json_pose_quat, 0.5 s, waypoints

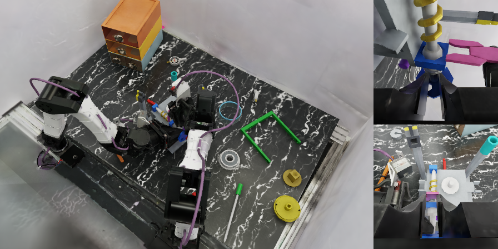R 301 -16 193, 14 92 -37, 99 -14 1, 19. L 286 -60 115, 96 -19 -19, 19 -2 98, 17. Camera -167 -423 1105, 42 31 -85, 60 -80 1
{"right": {"position": [0.301, -0.016, 0.193], "rotation": [0.365, -0.624, -0.544, -0.426], "gripper": 0.019}, "left": {"position": [0.286, -0.060, 0.115], "rotation": [0.495, 0.593, 0.493, 0.400], "gripper": 0.017}}

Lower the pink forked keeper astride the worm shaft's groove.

{"right": {"rotation": [0.364, -0.625, -0.543, -0.426], "gripper": 0.000}, "left": {"position": [0.288, -0.047, 0.114], "rotation": [0.495, 0.586, 0.494, 0.409], "gripper": 0.000}}
